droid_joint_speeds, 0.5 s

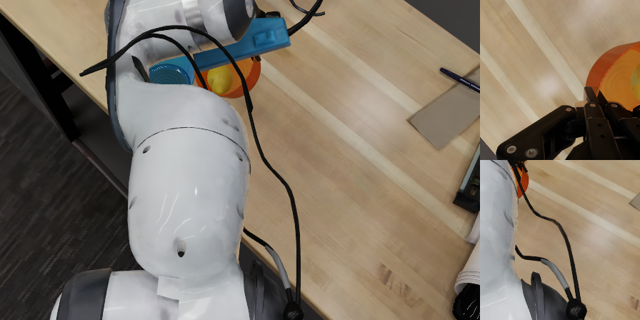R joints 27 36 11 -72 -25 111 -3, 659 367 154, 21 -20 -96, -69 67 -29, 4. Camera 204 39 1002, 31 25 -92, 62 -78 0

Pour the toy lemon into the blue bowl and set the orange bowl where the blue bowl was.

[0.49, -0.05, -0.27, -0.26, -0.79, 0.20, 0.39, 1.00]
